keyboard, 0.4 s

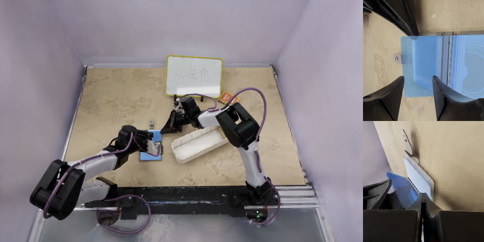R -86 933 472, -85 52 4, 52 85 -7, 0. L -155 910 428, 54 62 57, 1 67 -74, 43. Camera 957, 1 87 49, 100 -1 0

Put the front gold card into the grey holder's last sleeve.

L> a10 r10 s3 z17
